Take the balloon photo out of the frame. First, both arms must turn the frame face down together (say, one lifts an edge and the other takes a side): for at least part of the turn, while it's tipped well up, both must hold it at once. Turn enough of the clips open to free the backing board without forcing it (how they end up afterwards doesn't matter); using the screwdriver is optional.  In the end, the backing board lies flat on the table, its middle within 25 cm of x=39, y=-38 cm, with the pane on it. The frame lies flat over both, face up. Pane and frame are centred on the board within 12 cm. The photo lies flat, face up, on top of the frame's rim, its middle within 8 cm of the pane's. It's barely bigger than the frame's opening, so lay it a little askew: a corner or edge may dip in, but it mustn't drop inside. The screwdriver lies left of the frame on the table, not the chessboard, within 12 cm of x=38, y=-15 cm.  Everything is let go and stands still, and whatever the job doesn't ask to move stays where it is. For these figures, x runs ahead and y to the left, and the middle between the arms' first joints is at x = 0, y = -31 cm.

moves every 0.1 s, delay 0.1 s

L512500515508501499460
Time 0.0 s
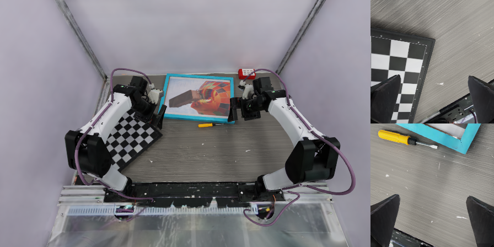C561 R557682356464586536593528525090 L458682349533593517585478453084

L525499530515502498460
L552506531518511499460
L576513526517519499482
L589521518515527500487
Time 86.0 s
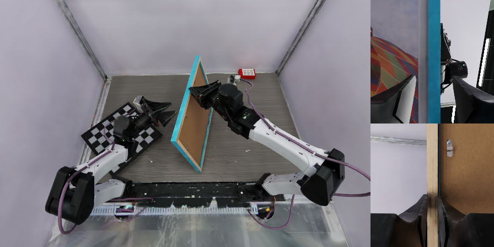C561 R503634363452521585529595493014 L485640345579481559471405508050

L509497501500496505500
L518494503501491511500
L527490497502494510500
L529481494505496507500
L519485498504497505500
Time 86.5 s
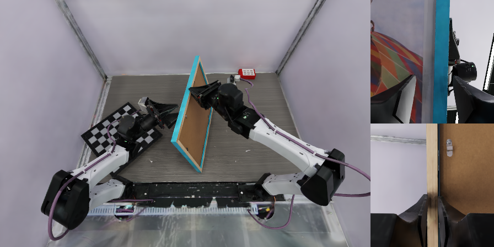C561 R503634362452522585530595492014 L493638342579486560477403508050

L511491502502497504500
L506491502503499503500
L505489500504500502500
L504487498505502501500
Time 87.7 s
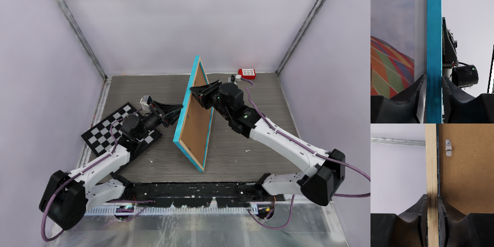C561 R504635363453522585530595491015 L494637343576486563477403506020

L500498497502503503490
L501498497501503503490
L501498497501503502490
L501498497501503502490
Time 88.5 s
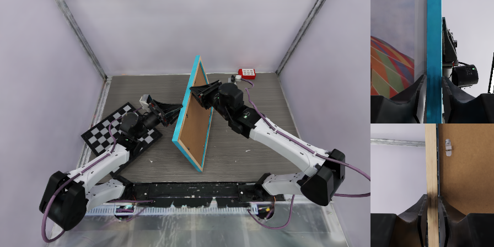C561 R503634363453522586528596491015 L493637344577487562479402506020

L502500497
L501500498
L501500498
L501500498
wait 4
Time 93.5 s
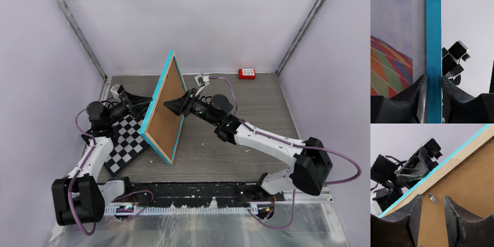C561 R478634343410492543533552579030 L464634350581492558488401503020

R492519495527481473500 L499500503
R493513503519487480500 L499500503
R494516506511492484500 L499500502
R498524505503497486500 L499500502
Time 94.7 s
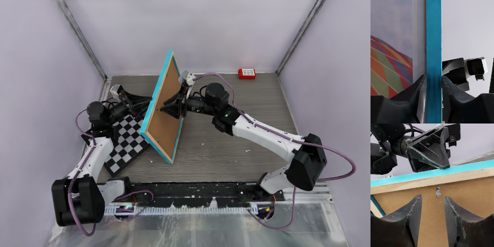C561 R474633342403500523522519596030 L464634351580492560487401503020

R502510501496502496500
R501505501498501498500
R501502500
hold
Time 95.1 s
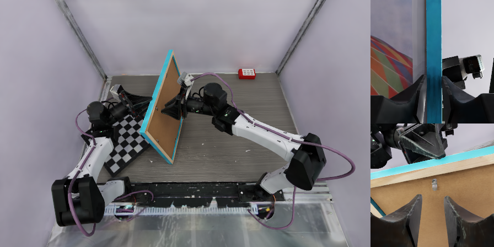C561 R475636342403505524524522595030 L464634351580492560487401503020

R500498500
R500498500
R500498500
R500498500
R500498500
R500498499
R500498499
R500498500
R495499502500498497500
R490500505499496493500
R484502506499496493500
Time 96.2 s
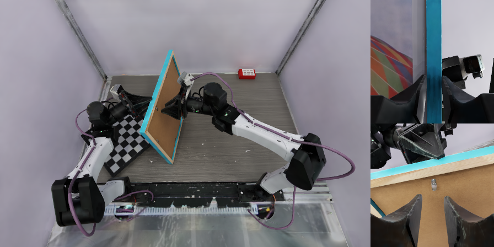C561 R473633344403505524524520595030 L464635351580492560487401503020

R482510503498496493500
R484519498496496494500
R485520495496496494500
R489513493497497496500
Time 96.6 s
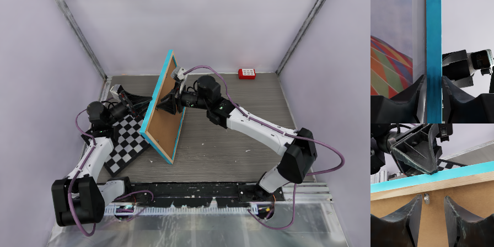C561 R470636347403509524525520595030 L464634351580492560487401503020

R492507491498497497500
R495504492499497498500
R496504493499498498500
R496504493499498498500
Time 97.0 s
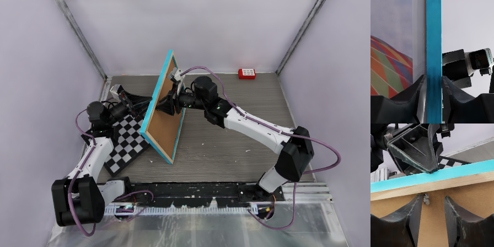C561 R469637346403510522524521595030 L464634351580492560487401503020

R496504493499498498500
R496503494
R497502496
R499503499
R500503500
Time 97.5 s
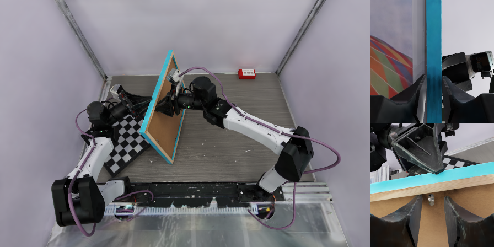C561 R468637345403511521523521595030 L464634351580492560487401503020

R500503500
R500502500
R500502500
R500502500
R500502500
R500502500
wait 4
R494504501
R489505502
R488505503
R489505502
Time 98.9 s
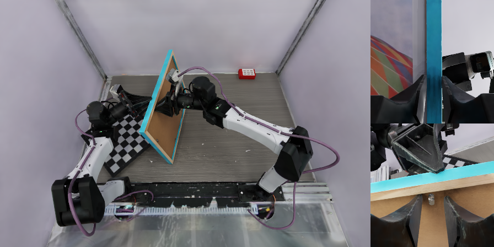C561 R467637345403511521523521595030 L463635352579492561487401504020

R491505500500500500470 L503499498
R492504499500500500470 L504499497
R493504498499499500481 L505499496
R493504499499500500494 L505499496501503500490
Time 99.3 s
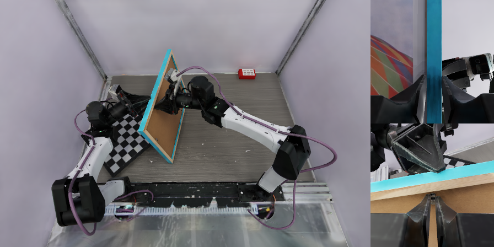C561 R466637346403511521523521595007 L463635352578492562487401504020

R493504499499500500494 L505499496501503500490
R493504499499500500494 L505499496501503500490
R492499499501500502494 L505499496501503500490
R491493499502499504494 L505499495501503500490
R494482498505498510494 L505499495501503500490
R496471497507498515494 L506499495501503500490
R508468492508497520494 L506499495501503500490
R520465488509496524494 L506499494501504500490
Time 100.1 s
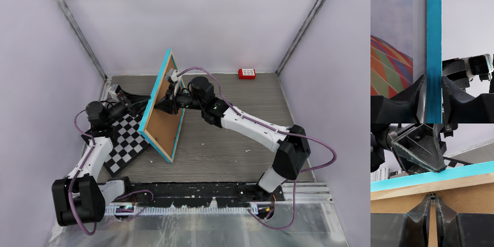C561 R467637346402505521522520596007 L462635353578492563487401504020

R536465484509496526493 L506499494501504500490
R547466479508495526493 L505499494501504500490
R553470477509495526494 L504499495501503500490
R554473476509495526494 L503500496
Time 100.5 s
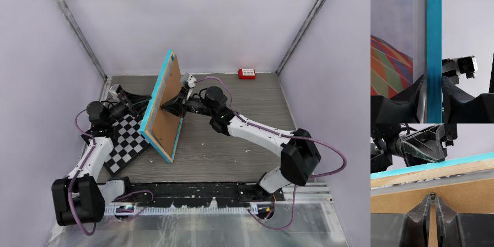C561 R477636343403487521518519596007 L464635352579492561487401504020

R549486481507496520494 L501500497
R543498485503497515494 L501500497
R531505489500498509494 L500500498
R522511493497498504494
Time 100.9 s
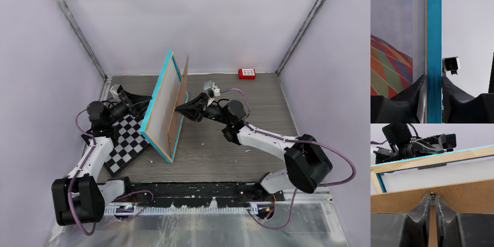C561 R490636341406471520515517597007 L464635352579492561487401504020

R513510495496498501494
R508509496495498499494
R506509496495498498494
R505509497495498498494
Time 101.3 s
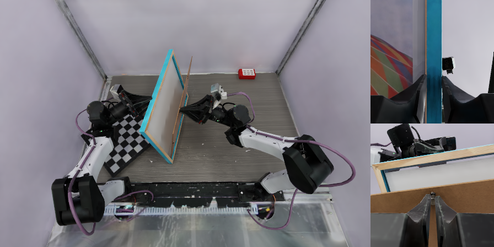C561 R492636340407468519515517597007 L464635352579492560487401504020

R505509497495499498494
R505509497495499498494
R504508497495499498494
R502508498496499498494
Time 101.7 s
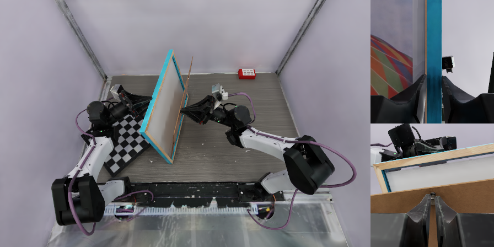C561 R493636339407468520514518597007 L464634351580492559487401504020

R500508500497499498494
R499507500497499498494
R499507500498499498494
R499507500498499498494
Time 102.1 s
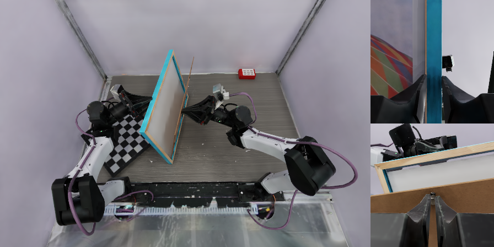C561 R494637339407468520514519597007 L464634351580492559487401504020

R499506500
R499506500
R499506500
R499505500
R499505500
R499505500
R499505500
R499505500
R499505500
R499505500
R509508500477499505540
R518511500455499511540
R527511500439500517537
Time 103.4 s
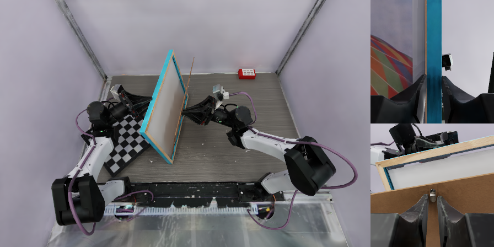C561 R496650338405481524512549586046 L464635351580491559487401504020

R533484503440506525506
R536464505443510530500
R537459507444513531500
R536461507447513530500
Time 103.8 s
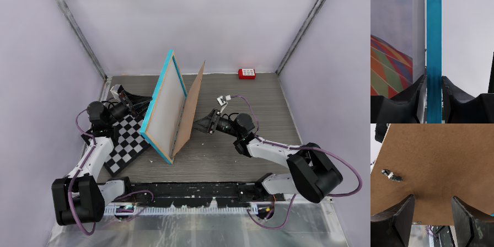C561 R505656335408493540507594534049 L464635351580491559487401504020

R536465507450513528500
R534470507468511518500
R532474508485509509500
R539484509498507498500
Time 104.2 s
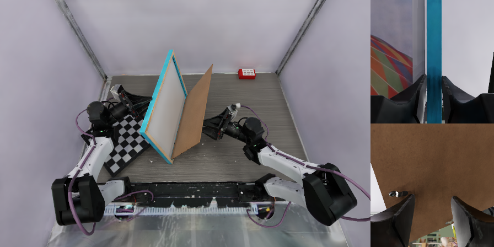C561 R514657335413503549500600493049 L464635351580491559487401504020

R545493507505504490500
R548502506509503485500
R546507505513500482500
R539512506515498480500
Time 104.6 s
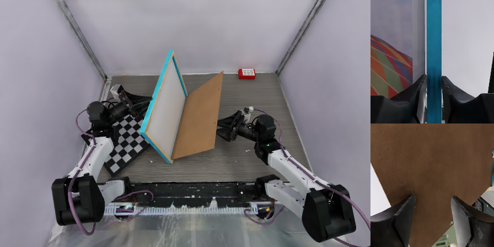C561 R530666336417521551512597479049 L464635351580491559487401504020

R537514509518497479500
R532517515520496478500
R530520520521496477500
R526524525522496477500
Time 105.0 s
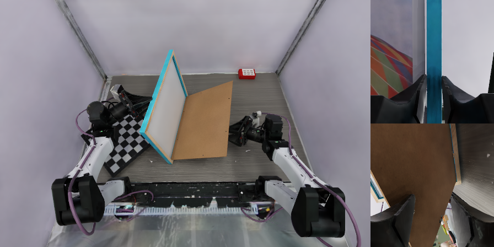C561 R542683335421540547530591473049 L464634351580491559487401504020

R525526530523496476500
R521529533523496476500
R520534537522498476500
R517530539522499478500
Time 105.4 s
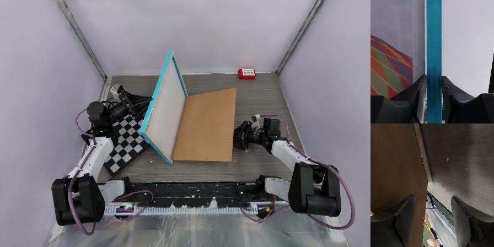C561 R546698335425552541544585473049 L464634351580491559487401503020

R515526540522500480500
R512515537522499483500
R509508534521498485500
R518497531522499488500
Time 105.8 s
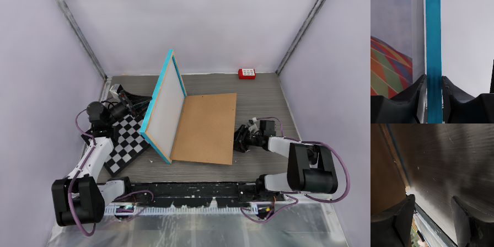C561 R548708335429559539552581473049 L464634351579491560488401501020

R527491529522499490500
R536488526521499491500
R541488522519499492500
R544488520518498491500
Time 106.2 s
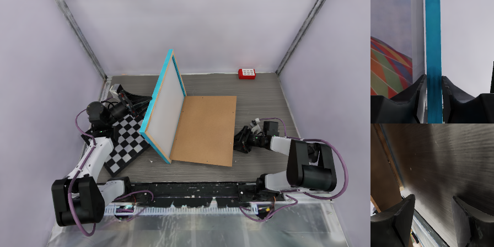C561 R554708335430558541552581474049 L464634351579491560488401501020

R547488519518496491500
R549487519517497492500
R549486519515498494500
R538464523518501494500
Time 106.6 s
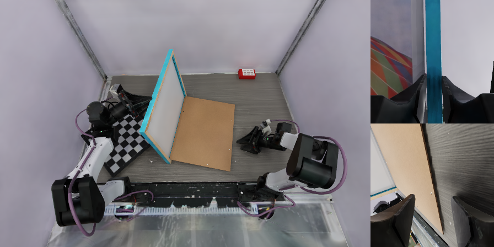C561 R567707335431557545551582473049 L464634351579491560488401501020

R527443527520504493500
R506423533522505492500
R492411539523507492500
R475411542520509494500
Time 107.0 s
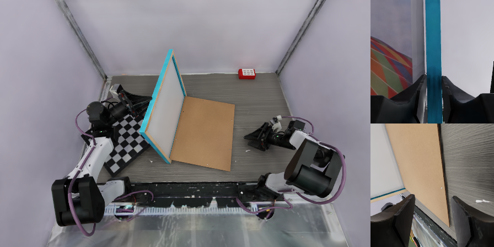C561 R567689338434552554550584480049 L464634351580491560487401501020

R465415543517511497500
R461420547515514497500
R460420554517517497500
R457418559519519498500
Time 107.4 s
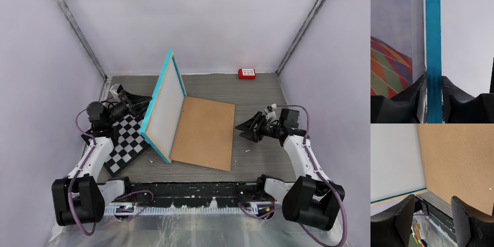C561 R552675340433551553549585480049 L464634351580491560487401502020

R454415562522521499500
R450413563524523500500
R446412564526523502500
R442414563527523505500
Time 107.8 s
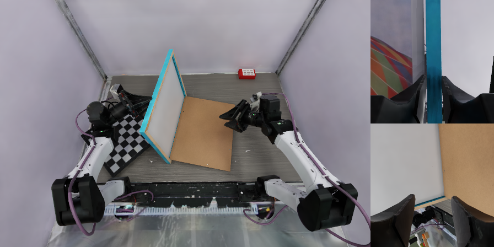C561 R532663348437553557551583479049 L464634351580491560487401502020

R439414562528523507500
R444419556527523509500
R449422551527521511500
R465428543526519512500
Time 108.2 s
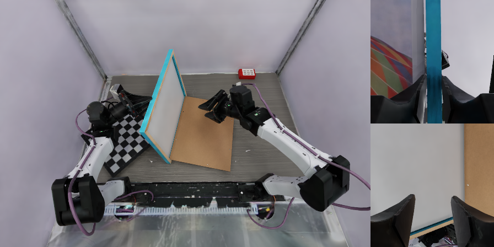C561 R511658355443552564553582480049 L464634351580491560487401502020

R477431538525517512500
R489432533524515513500
R494430529523512513500
R496430527523510513500
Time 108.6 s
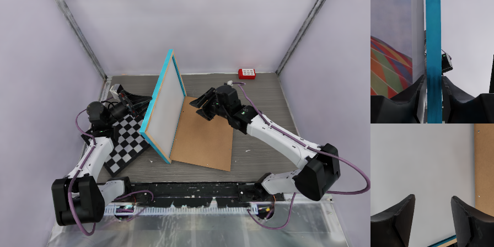C561 R506658359449551569552582479049 L464634351580491560487401502020

R496432524522509513500
R495432523522508513500
R495433523521508513500
R495437521520507512500
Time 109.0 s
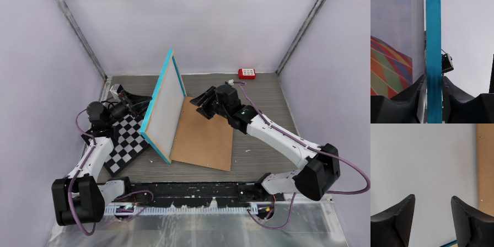C561 R505652361450545574549585482049 L464634351580491560487401502020

R497448517517506510500
R499463512513504508500
R499475507509502506500
R499480504507501505500
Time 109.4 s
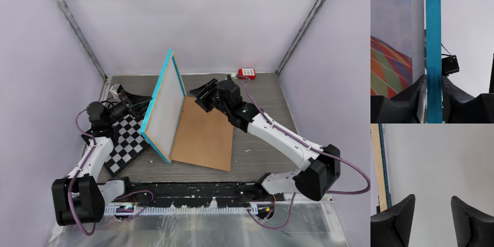C561 R505644365451535580544589488049 L464634351580491560487401502020

R499486502505500504500
R499492501503500502500
R498498500
R499502500
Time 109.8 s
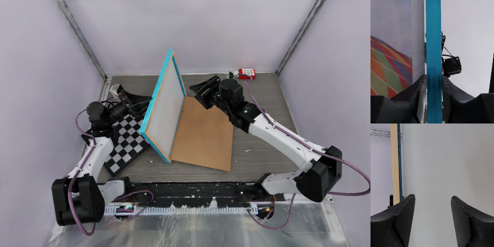C561 R505640365451529582541591492049 L464634351580491560487401502020

R499504499
R499505499
R499505499
R499504499
R500504499
R500504500
R500504500
R500504500
R499505500 L501511502496499502490
R498507499 L502521505492497504490
R498507499 L508522504492496508490
R498507500 L514522503493496510490
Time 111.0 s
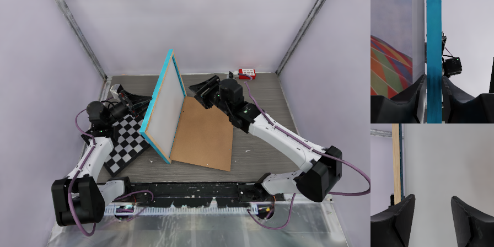C561 R504640365450529582541591493049 L464634351580493560488401503020

R500506501 L521521502495496512490
R500506501 L524520501496496514490
R500507501 L525520500497496515490
R500507501 L526520500497496515490
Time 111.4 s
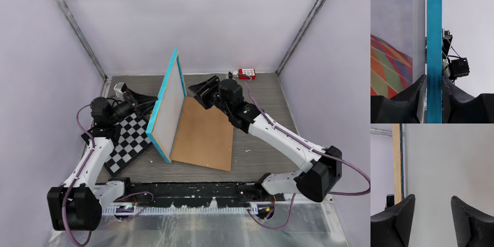C561 R504640365450529581541591493049 L472633350580499560498400502020

R500507501 L526518500498496515490
R500506501 L526515499500496515490
R500506501 L525512498501497513490
R500505501 L523508497502498511490
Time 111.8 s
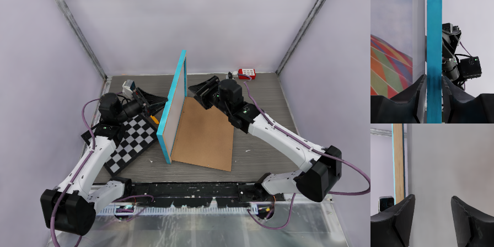C561 R504641365450530581542591492049 L481633348580506559508400500020

R500503500 L517507498502498508490
L513506498502499506490
L507506500501499505490
R500497500 L505506500501499504490
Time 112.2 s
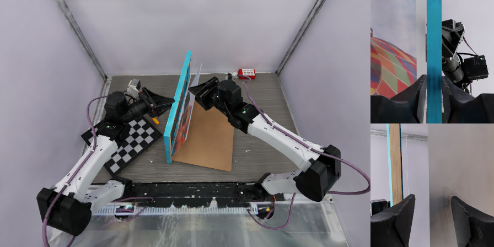C561 R504642365451531581542590491049 L485632347580509559512401498020

R500497500 L503506501501499504490
R500497500 L502506501501499503490
R500497500 L502506501501499503490
R500497500 L502506501501499503490
R500497500 L502506501501499503490
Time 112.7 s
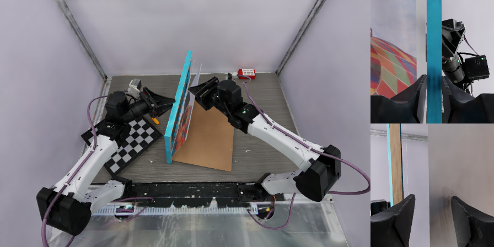C561 R504642365451531581542590491049 L486632347580509559513401498020

R500498500 L501506501501499503490
R500498500 L500506501
R500498500 L499506501
R500498500 L499506502
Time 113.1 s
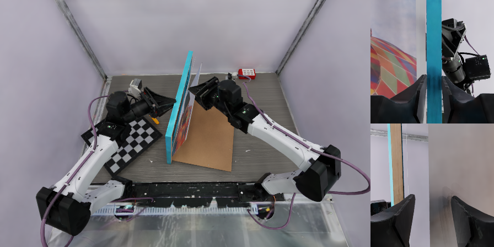C561 R504642365451531581542590491049 L486633347580510559514401498020

L499506501
L499505501
R504504497499499498500 L499505501
R508510494498498495500 L499505502
R518515491497497491500 L499506502
R527521488496497488500 L499505501
R537524487495497484500 L499505501
R542527486495498482500 L499505501
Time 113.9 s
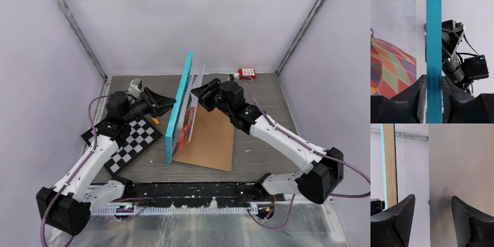C561 R511645363453536581549587490049 L486633347580510559514401498020

R543529486495498480500 L499505501
R543532486494498479500 L499505501
R539531488494498478500 L499505501
R535529489494498478500 L499505501
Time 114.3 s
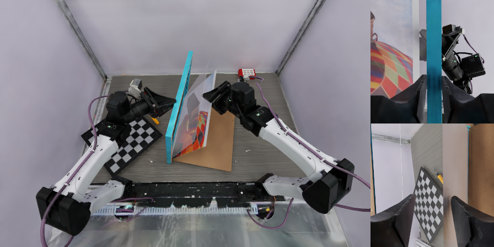C561 R522650362460544581560579487049 L486633347580510559514401498020

R526525491495498481491 L499505501
R521521493496498483491 L499505501
R515515495497499487485 L499505501
R513510497498500490491 L499505501
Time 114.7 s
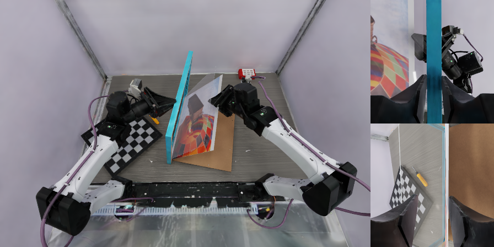C561 R527655360465552578571569486036 L486633347580510559514401498020

R510507498499500493487 L499505501
R509505499499500494492 L499505501
R508504499499500495495 L499505501
R507504499499500496500 L499505501
